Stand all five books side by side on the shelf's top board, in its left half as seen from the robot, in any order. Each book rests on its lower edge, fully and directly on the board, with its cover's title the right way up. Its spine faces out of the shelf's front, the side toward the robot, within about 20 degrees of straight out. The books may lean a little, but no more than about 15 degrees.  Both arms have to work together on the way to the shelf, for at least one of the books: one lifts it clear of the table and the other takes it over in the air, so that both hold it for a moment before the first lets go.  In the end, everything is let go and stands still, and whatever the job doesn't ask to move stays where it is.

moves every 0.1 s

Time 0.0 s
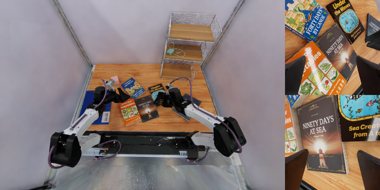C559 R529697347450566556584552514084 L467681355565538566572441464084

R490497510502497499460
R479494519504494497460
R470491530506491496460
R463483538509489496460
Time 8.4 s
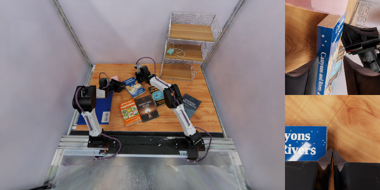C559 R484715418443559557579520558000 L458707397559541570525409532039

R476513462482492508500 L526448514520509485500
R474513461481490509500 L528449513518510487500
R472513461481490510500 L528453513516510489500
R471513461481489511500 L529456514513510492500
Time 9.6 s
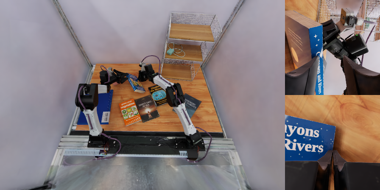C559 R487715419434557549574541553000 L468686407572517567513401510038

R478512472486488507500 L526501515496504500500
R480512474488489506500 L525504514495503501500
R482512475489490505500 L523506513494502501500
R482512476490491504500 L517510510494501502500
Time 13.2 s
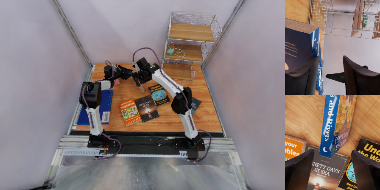C559 R494683384462584539581510558064 L477682413577516562513401509038

R500474500509503500500 L498516499496498502500
R502474503509503501500 L498515499496499502500
R505474505508504501500 L498516499496499502500
R506474506508504501500 L498515499496499502500
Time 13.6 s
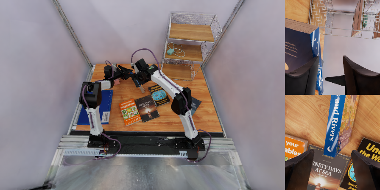C559 R493683383463584540581508559064 L477682413577516562513401509038

R506473506508504502500 L498515499496499502500
R505473506508504502500 L498516499496498502500
R504475505507503502500 L498515499496499502500
R503482505505502501500 L498516499496499502500
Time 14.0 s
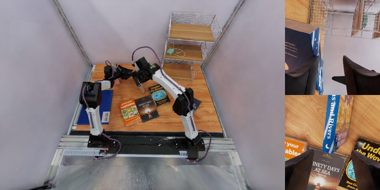C559 R494677384462581546582506557064 L477682413577516562513401509038

R501493503 L498515499496499502500
R500503502 L498515499496498502500
R499504501 L498515499496499502500
R499504501 L498515499496499502500
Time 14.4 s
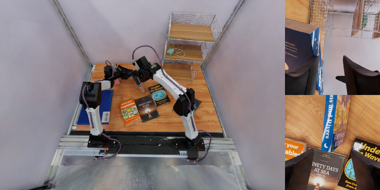C559 R494676384463580548582505556064 L477682413577516562513401509038

R498504501 L498515499496499502500
R498504501 L498516499496499502500
R499506500 L498516499496499502500
R500509499 L498515499496499502500
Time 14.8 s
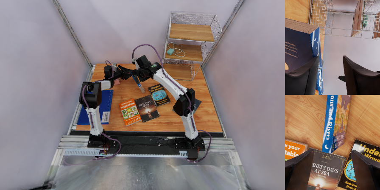C559 R494673385462578549582505556064 L477682413577516562513401509038

R501512498497500498500 L498515499496499502500
R501511498497500499500 L498515499496498502500
R501507498 L498515499496499502500
R501503498 L498516499496499502500
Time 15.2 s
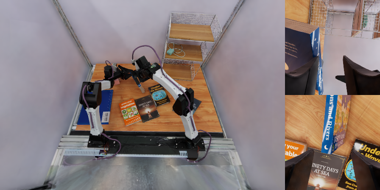C559 R494676385463580548582505556064 L477682413577516562513401509038

R501502498 L498515499496499502500
R501502499 L498515499496499502500
R501502499 L498516499496499502500
R501502499 L498515499496499502500
L498515499496499502500
L498515499496499502500
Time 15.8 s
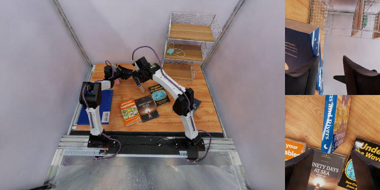C559 R494678384464581547583505556064 L477682413577516562513401509038

R500496501 L498516499496499502500
R499495501 L498515499496499502500
R499495501 L498516499496499502500
R502499501504504498500 L504514502496499502500
R504503501507508494500 L510513506496499502500
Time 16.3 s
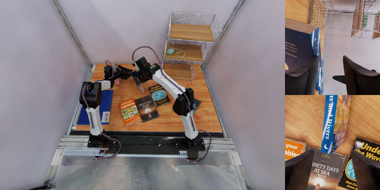C559 R495679384465581547583504555064 L477682413577516562513401509038

R504509503509509493500 L513512507496498502500
R501507506511510493500 L513512507495498502500
R497506513511507496500 L507513504495498501500
R495507520510506499500 L502514502494499501500
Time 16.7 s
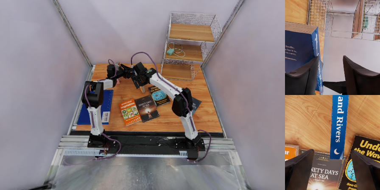C559 R495686384474581552586496550064 L482681415576516563513401509038

R494514523508504500500 L499514500495499501500
R495526523505503499500 L497514499495499501500
R496534520503503498500 L497514499495499501500
R499536517501502497500 L497514499495499501500
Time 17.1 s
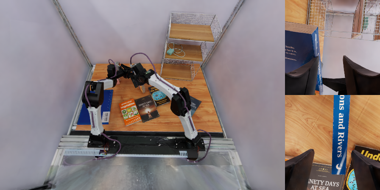C559 R492690389473578556587495549064 L482681416576516563513401509038

R500527512501502497500 L497514499495499501500
R501515510502502498500 L497513499496499501500
R503508509502502498500 L497513499496499501500
R504507507502502498500 L497513499496499501500
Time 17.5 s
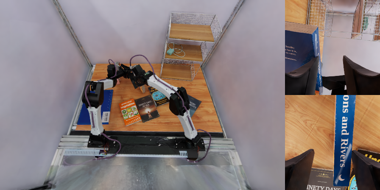C559 R491693390473578556587495549064 L482681416576516563513401509038

R505508506501502498460 L497513499496499502500
R505508506501502497460 L497513499496499502500
R505508505501501497460 L497513499496499502500
R499507501499499499474 L497513498496499502500
